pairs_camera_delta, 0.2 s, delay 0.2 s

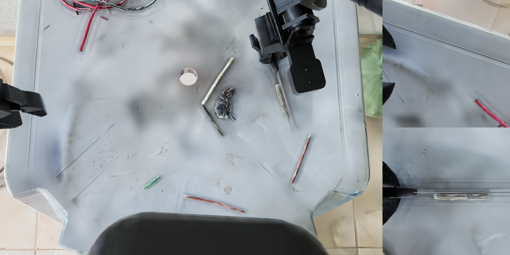R 158 -143 880, 6 17 98, -96 26 1, 14. L -274 -23 757, 27 10 96, 91 -34 -22, 41. Camera 851, 2 -20 -98

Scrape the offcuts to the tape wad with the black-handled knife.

R: position x=-28 y=+11 z=-5 rotation rx=+0.1 ry=-1.4 rz=+13.4 grip=-14 | L: position x=+0 y=+0 z=+0 grip=+1
